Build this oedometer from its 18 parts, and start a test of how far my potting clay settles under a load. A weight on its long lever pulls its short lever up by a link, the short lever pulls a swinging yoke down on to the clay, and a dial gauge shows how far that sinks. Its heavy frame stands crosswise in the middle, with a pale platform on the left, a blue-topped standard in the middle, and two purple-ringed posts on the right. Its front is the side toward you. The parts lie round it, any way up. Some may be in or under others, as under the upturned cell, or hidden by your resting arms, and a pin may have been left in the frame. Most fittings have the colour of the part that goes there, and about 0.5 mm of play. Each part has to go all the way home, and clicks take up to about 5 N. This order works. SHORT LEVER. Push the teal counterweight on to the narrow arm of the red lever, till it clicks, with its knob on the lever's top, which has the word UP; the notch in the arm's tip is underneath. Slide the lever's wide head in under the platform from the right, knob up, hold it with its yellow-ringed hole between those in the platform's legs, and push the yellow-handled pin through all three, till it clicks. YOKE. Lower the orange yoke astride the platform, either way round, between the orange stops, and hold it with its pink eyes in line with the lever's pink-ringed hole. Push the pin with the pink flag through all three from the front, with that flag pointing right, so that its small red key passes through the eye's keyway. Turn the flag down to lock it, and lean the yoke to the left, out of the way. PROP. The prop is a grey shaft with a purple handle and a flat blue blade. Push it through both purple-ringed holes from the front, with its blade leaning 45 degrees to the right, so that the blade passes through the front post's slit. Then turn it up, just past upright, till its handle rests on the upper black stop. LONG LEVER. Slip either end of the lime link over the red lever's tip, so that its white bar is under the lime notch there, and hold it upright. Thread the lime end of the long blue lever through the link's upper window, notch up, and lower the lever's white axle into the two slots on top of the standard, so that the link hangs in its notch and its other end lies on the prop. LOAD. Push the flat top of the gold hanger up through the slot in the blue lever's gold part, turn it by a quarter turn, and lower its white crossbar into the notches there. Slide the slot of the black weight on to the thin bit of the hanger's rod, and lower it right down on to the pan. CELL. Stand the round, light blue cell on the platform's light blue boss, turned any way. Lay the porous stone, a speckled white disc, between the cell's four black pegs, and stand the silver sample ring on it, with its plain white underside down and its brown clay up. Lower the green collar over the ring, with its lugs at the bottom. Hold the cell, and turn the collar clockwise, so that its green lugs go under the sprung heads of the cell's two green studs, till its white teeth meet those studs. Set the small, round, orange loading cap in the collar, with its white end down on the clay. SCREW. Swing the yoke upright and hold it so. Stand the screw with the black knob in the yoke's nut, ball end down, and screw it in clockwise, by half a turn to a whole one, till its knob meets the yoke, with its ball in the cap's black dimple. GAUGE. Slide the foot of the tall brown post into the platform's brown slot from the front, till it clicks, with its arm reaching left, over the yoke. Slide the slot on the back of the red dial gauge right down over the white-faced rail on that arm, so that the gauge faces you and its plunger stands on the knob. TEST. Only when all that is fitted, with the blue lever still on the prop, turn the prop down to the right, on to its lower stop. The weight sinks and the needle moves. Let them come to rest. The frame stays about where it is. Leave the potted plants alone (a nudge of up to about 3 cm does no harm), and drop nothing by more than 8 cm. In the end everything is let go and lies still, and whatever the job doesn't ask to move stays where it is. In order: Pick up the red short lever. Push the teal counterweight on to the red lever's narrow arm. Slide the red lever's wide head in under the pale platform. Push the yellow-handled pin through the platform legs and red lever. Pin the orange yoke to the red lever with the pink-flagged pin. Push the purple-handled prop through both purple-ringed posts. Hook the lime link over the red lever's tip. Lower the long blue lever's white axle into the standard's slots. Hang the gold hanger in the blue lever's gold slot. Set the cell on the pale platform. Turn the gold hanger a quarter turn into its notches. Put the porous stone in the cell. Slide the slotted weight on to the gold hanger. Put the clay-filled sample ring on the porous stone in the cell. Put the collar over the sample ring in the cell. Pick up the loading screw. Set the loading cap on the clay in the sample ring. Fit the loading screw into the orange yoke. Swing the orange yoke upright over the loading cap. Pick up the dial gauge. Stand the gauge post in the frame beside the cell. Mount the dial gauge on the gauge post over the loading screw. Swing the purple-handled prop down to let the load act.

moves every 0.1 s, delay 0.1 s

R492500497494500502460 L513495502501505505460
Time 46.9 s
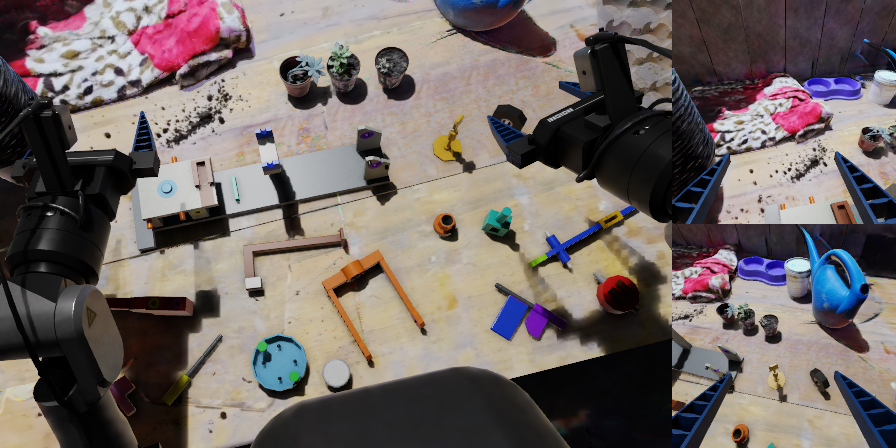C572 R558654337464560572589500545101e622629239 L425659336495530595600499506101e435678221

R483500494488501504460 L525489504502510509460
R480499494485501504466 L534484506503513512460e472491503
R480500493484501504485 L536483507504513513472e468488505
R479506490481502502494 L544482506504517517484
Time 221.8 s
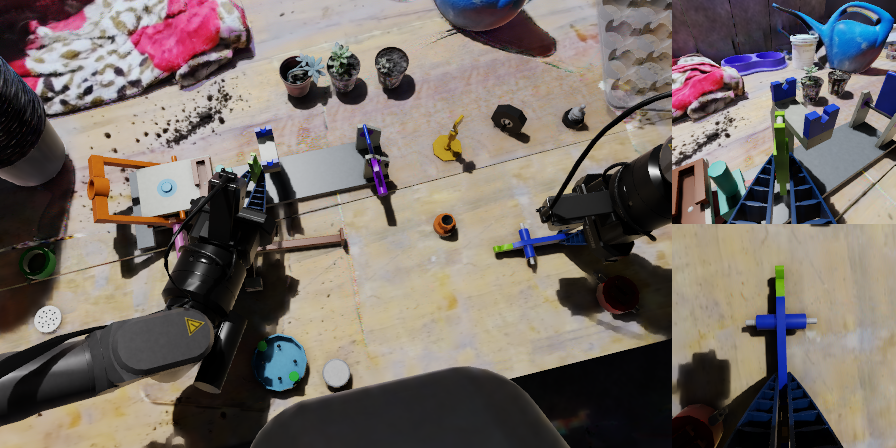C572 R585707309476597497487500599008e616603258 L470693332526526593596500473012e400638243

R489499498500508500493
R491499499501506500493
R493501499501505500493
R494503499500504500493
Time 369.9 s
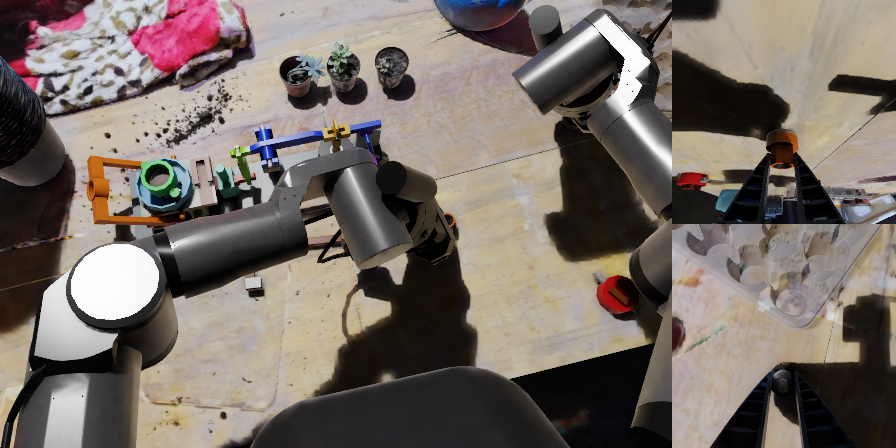C572 R599705361543586526554498416022e588629283 L541704315546587519462501592022e450627270

R492458499501498508490 L482473492500498500490
R484452497502497515490 L468479484500496500490
R483447496503497518490 L456484482500495500490
R480448494502496519490 L454486482500495500490
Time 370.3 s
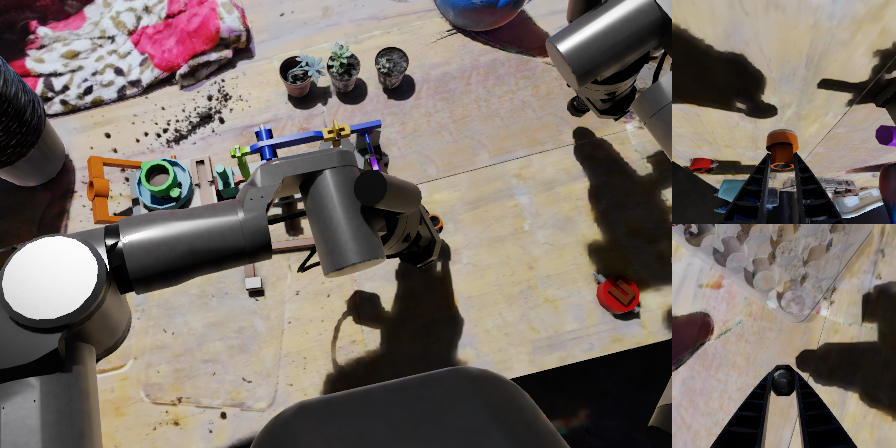C572 R594690359529592527555506417022e595622280 L532695311546586520458501591022e439621269

R480447493502497520490 L451488486500495501490
R480447493502497520490 L450488490500494501490
R480446494502497520490 L449487496500494500490
R479447494502497520490 L450487500500494500490
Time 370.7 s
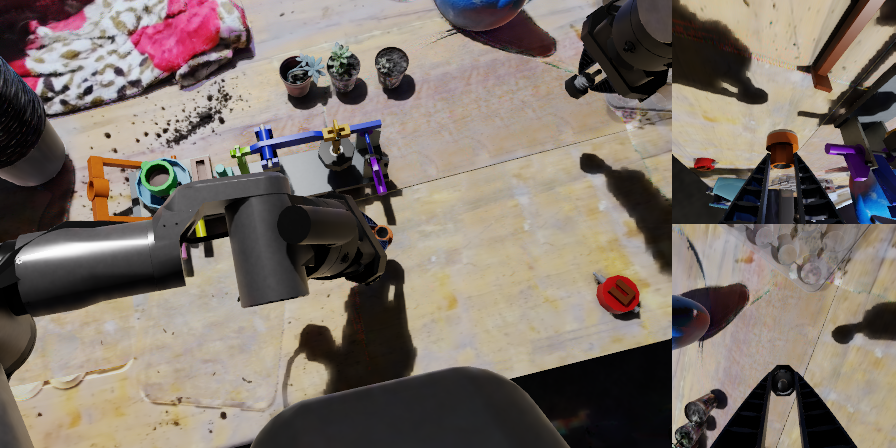C572 R586669355500596528555523420022e603613275 L512689306544587524451500587022e420615264

R475449492503497521490 L450487503499494499490
R472452490503497522490 L450487504499494499490
R466462485502496522490 L449487506500493500490
R461470483501496523490 L450487506500494500490
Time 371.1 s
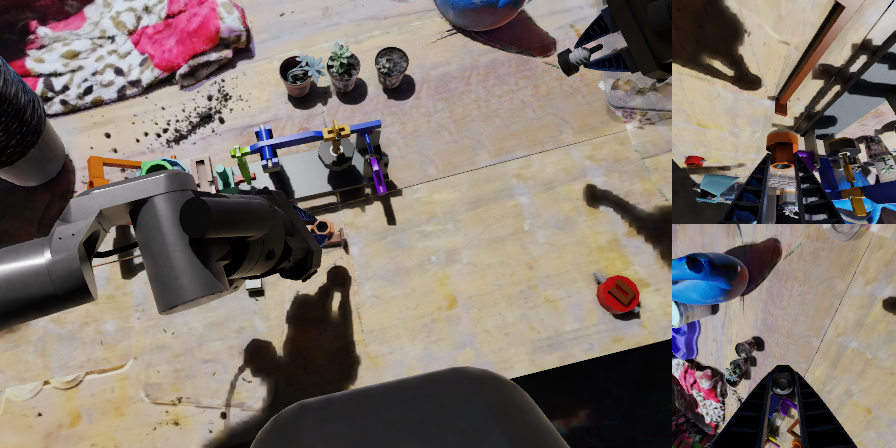C572 R574649351469591529549541423022e606609272 L491684307542587527444501583022e405610254

R456482480501497522490 L451487508500494500490
R454491479501497521490 L450487510499493500490
R453499477501496520490 L451488514499494499490
R452502477501497520490 L450488517500493500490
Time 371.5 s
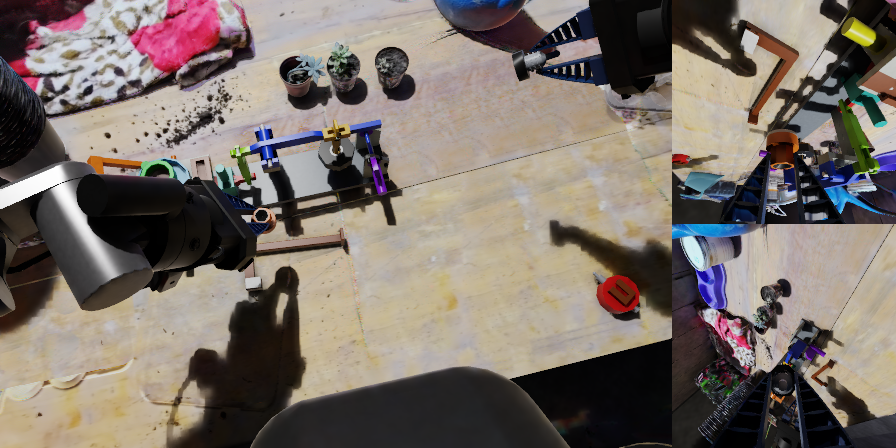C572 R555641342440575528537557426022e612612266 L471678310540587530438501579022e395605243

R451503475500497519490 L451489520500493500490
R450504475500496520490 L453489522500493500490
R450503475500496520490 L454491525499493500490
R450502475500496520490 L457491525499494500490
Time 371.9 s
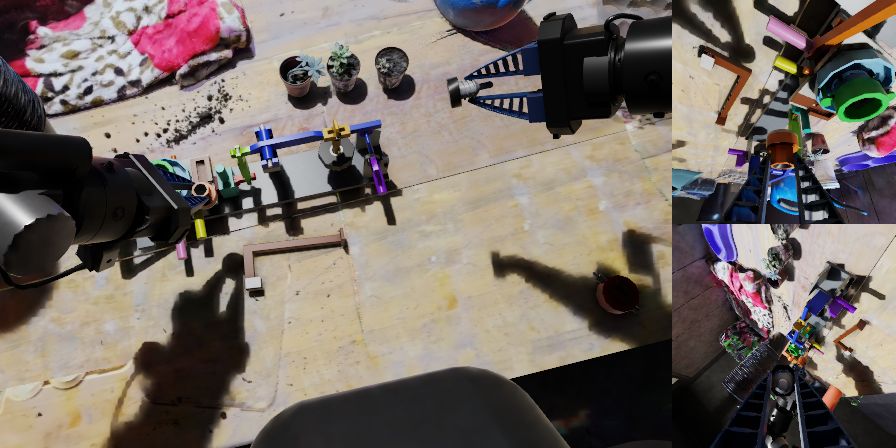C572 R534641333420555525523566429022e615623259 L451673318537587533432500573022e391603236

R449502475501496521490 L461493524500494499490
R449503476501496522490 L466496521500494499490
R450509476500496522490 L480508511499496499490
R451513476500496522490 L494519504
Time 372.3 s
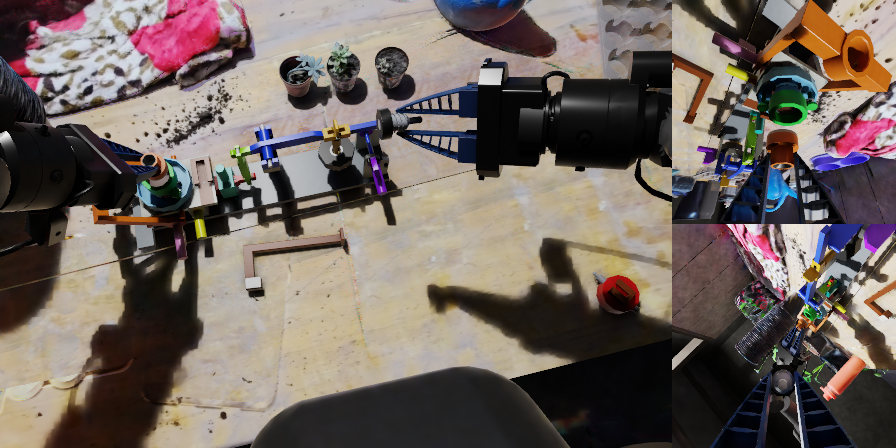C572 R514642323406528521506572430022e611641255 L436671326534587536427500568022e391604236

R455519478500497520490 L501516500
R459520481500497519490 L500507499
R465521483499497517490
R470521486498497515490
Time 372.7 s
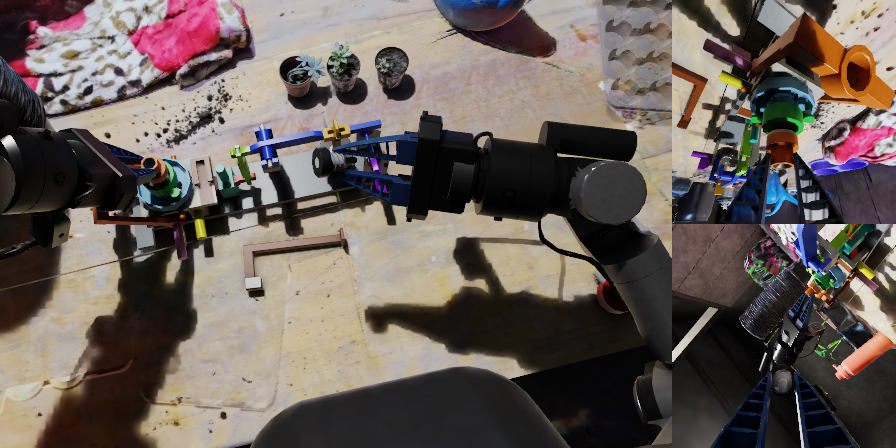C572 R497649314401501516490572432022e598661248 L436675327535587536427501568022e391606237

R476518489499498512490
R480515491499499511490
R482514492499499510490
R482515492499498509490
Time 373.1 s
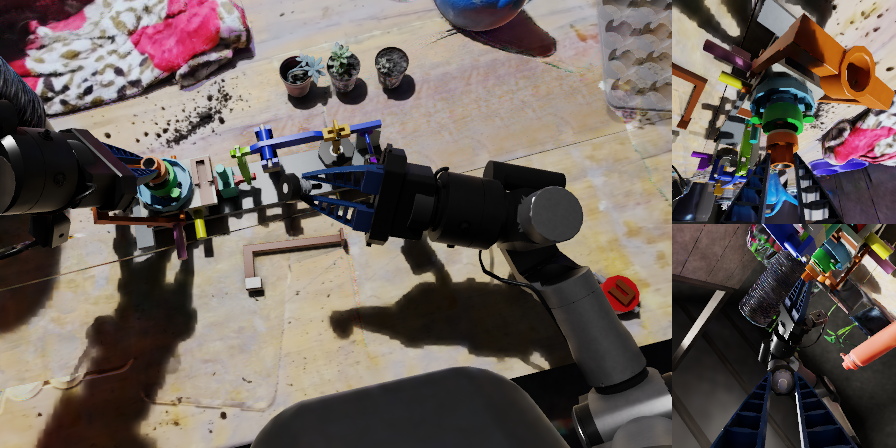C572 R488655310402484513480570431022e585672243 L435675327535587536427501568022e391606237

R488509496499499505490
R495503499
hold
hold
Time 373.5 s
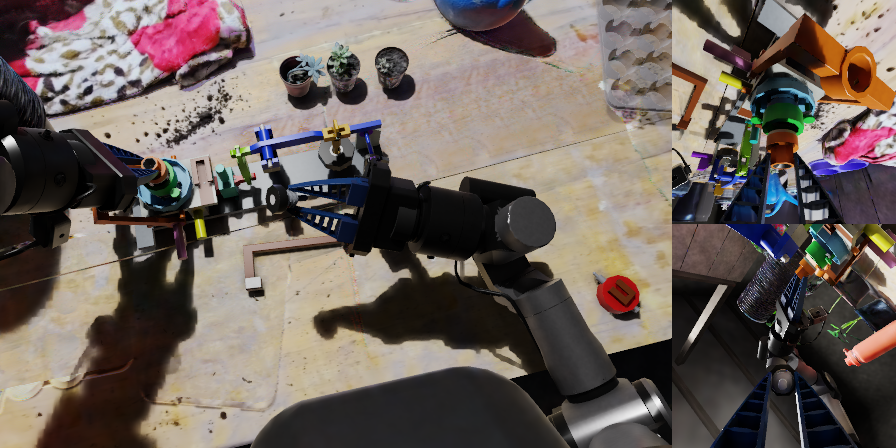C572 R484659308403479512476568430022e579675241 L436675327535587536426502568022e391606236

hold
L499502500507501502490
L499504499513501504490
L498507495508501503490
L499507495
L499504497
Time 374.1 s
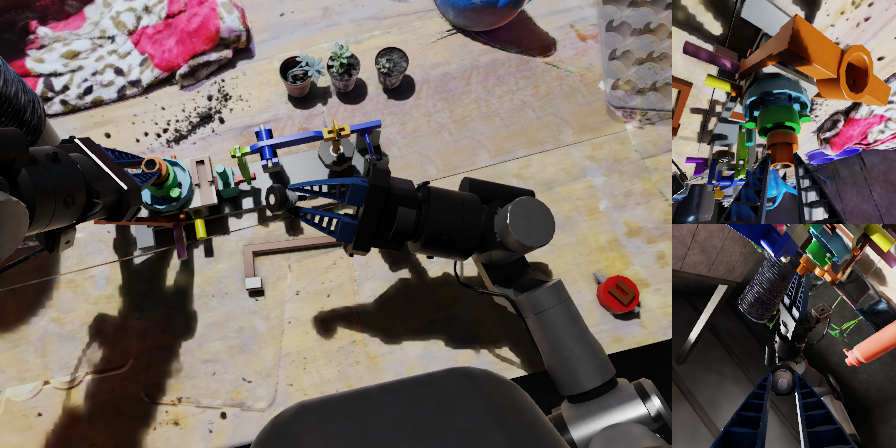C572 R484659308403479512476568430022e579675241 L435677327532583545427491568022e389606233

L500502495
L499501496497500500490
L499501498494500500490
L500500502492500499490
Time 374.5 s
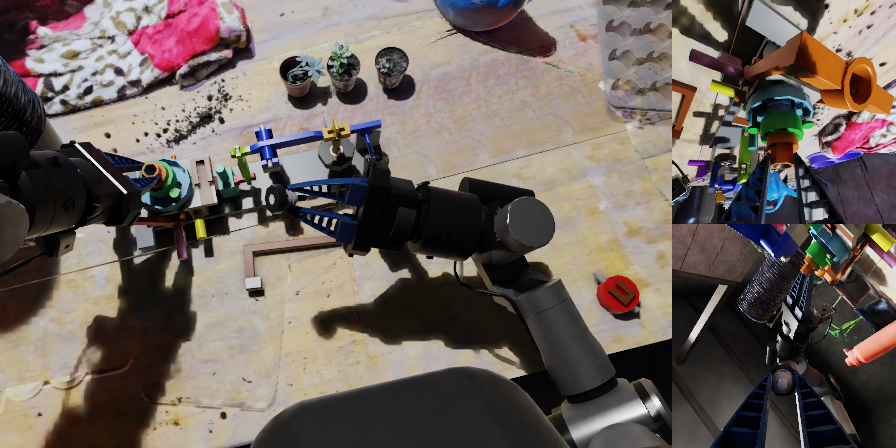C572 R484659308403479512476568430022e579675241 L435678326532584543427493568022e389606233

L501500503490500499490
L501499502494500499490
L501498501
hold
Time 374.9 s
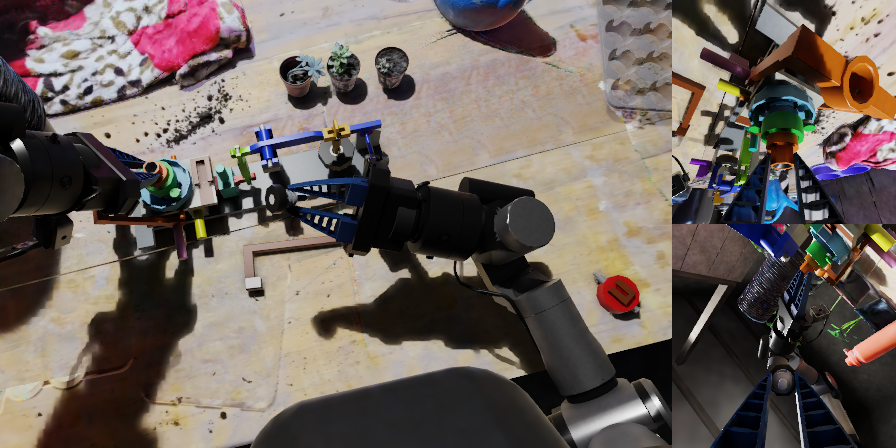C572 R484659308403479512476568430022e579675241 L435678326533588535427500568022e391607238

hold
L500503500
L500506500
L500506500
L500506500
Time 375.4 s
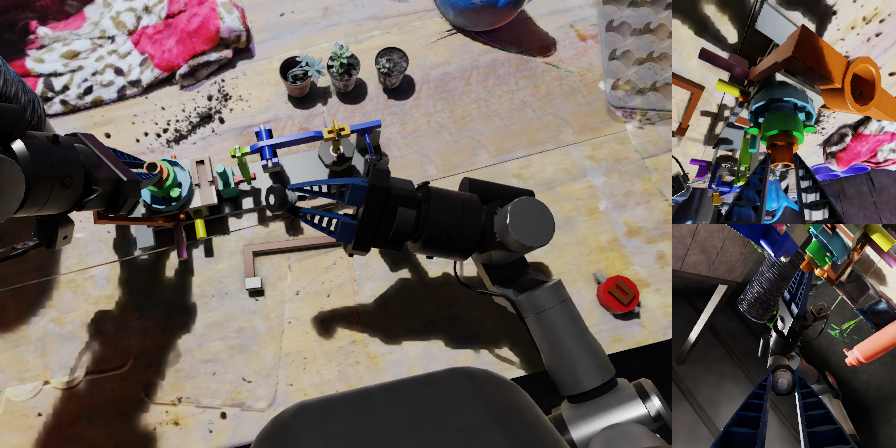C572 R484659308403479512476568430022e579675241 L435679327533588535427501568022e391607238

L500506500
L500506500
L500505500
L500505500
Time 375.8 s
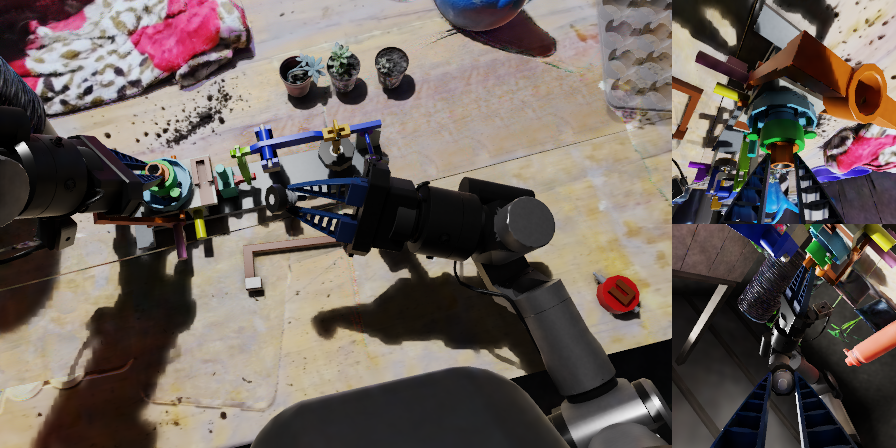C572 R484659308403479512476568430022e579675241 L435681327533588535427501568022e391608238

L500505500
L500503499
L500502499
hold
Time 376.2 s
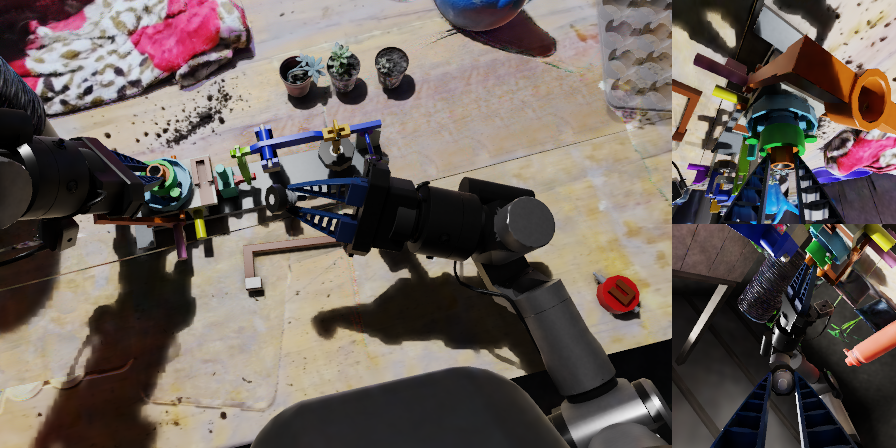C572 R484659308403479512476568430022e579675241 L435682327533588535427501568022e391609238

hold
L500500500
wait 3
L500500500500500500514
L500500500500500500507
L500500500500500500505
hold
hold
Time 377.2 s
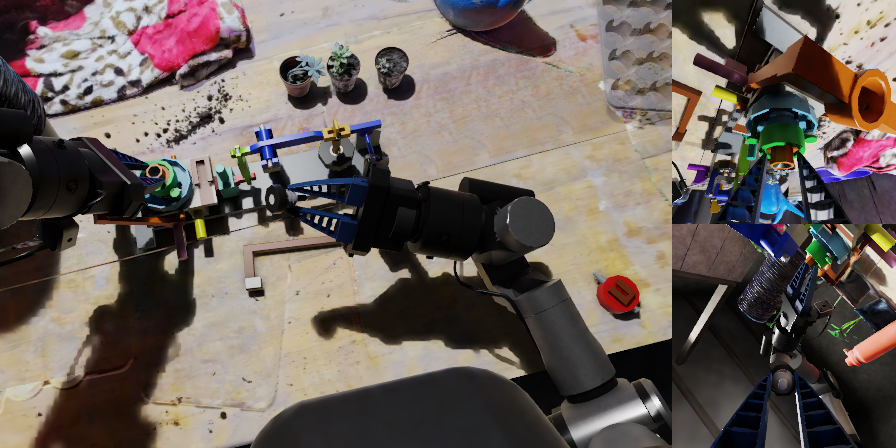C572 R484659308403479512476568430022e579675241 L435682327533588535427501568029e391608238

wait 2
R498494495 L498489497
R495488491 L495478495
R494486488 L504468489500500495500
R495487488 L516466482499501490500
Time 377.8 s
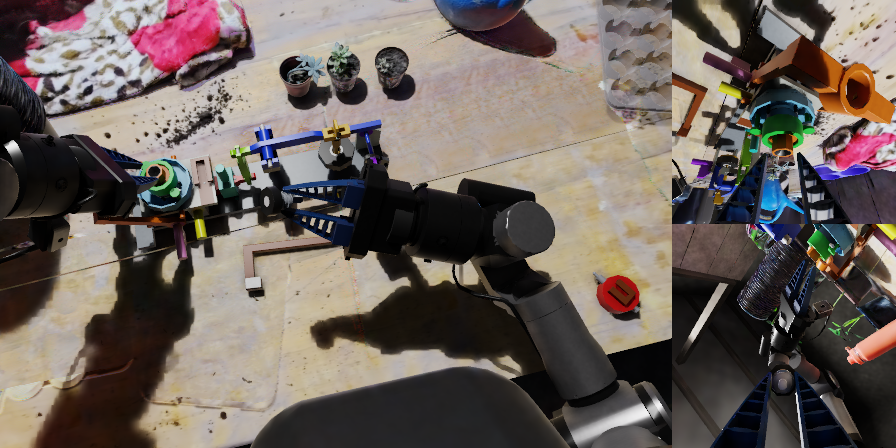C572 R483655306403478513476567430022e580675240 L435676325535587534427502568029e391606236

R495487487 L526467477497501487500
R495487487 L530470474496501485500
R497493492 L533471472496501484518
R499499497 L532471472496501483518
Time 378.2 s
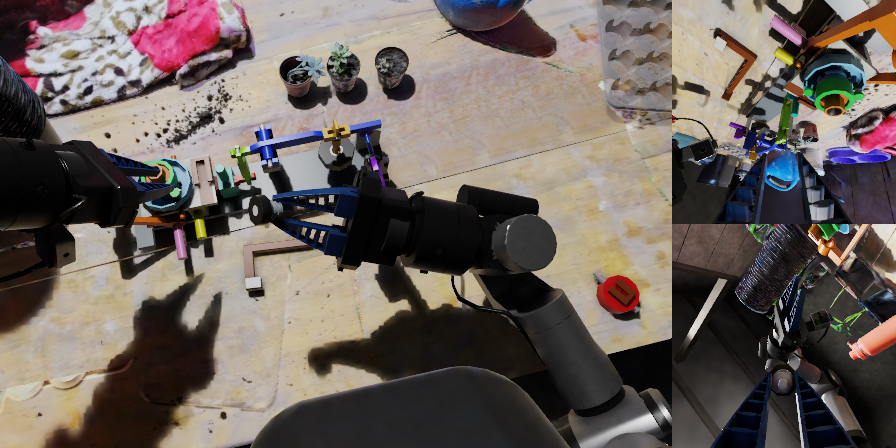C572 R481650301403478512476567430022e581675238 L447663316552580530430519569032e388603230

L531472474497501484510
L528474476497500486500
L525478479497500488500
L522481481498501489500
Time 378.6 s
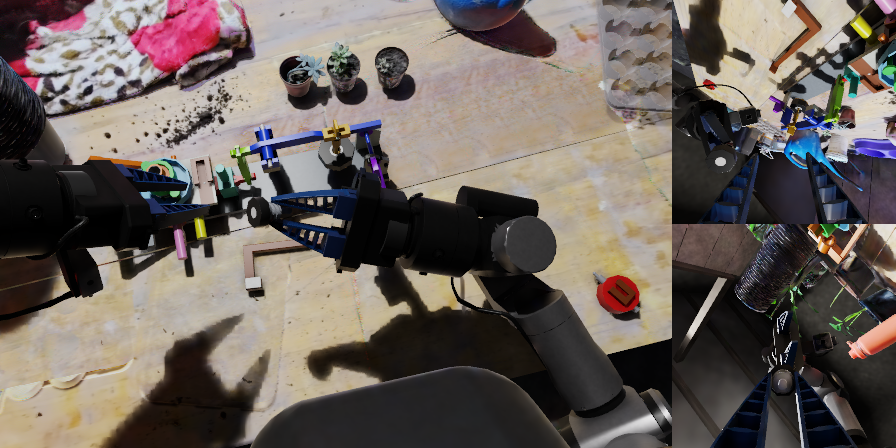C572 R480650301403478512476568430022e582675238 L460651306569568527437537569046e386602224

L518484484498501490500
L515486487498500492500
L514487488498500493500
L514487487498500493500
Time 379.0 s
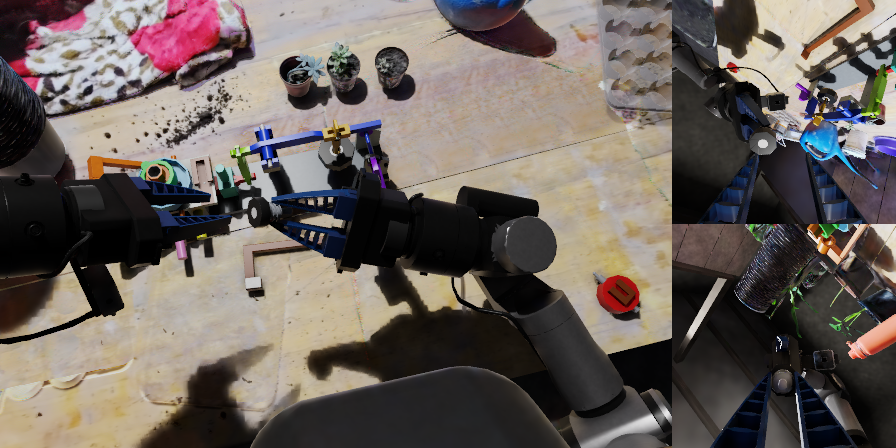C572 R480650301403479512476568430022e582675238 L467645300578558524444547568046e385601221

L508493492499500496500
L502499497
hold
hold
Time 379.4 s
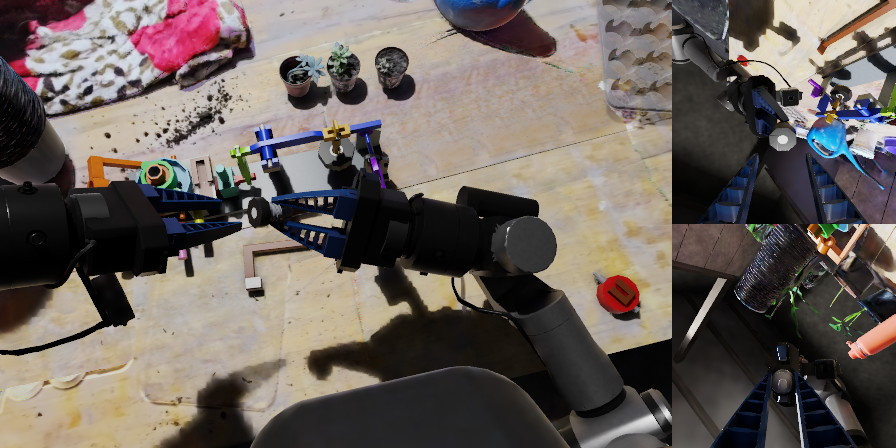C572 R480650301403479512476568430022e582675238 L470642298580555524446550568046e384601220

L506504501
L510508502500501499500
L512509501
L510508502
L508506502
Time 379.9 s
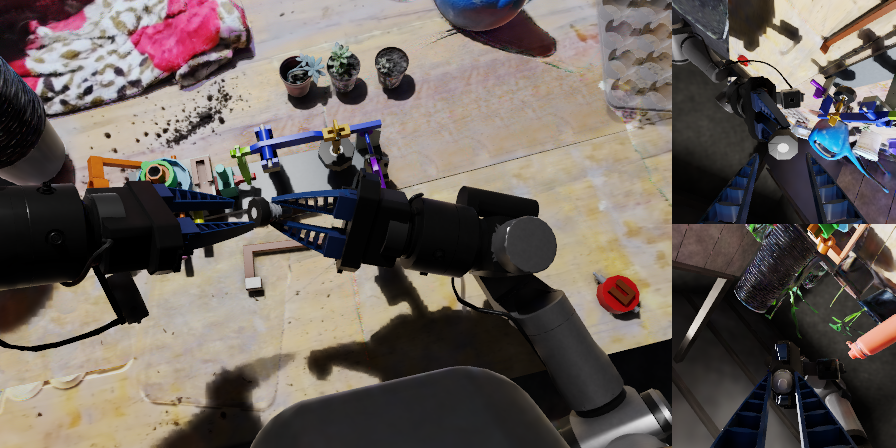C572 R480650301403479512476568430022e582675238 L474645299581554523447551568046e385603222

L508505501
L507505501
L506504500
L506503500
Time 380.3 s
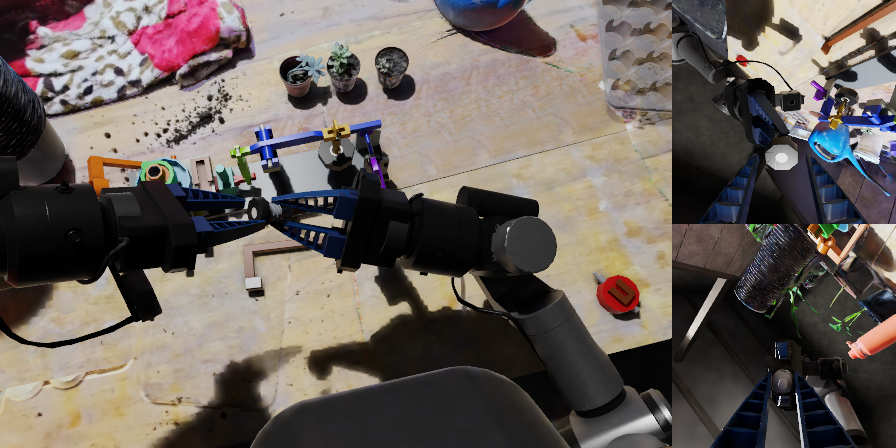C572 R480650301403479512476568430022e582675238 L476647300581554523447551568046e385604224

L506503501
L504502500499500500460
L502501500499500500460
L501501500500500500469
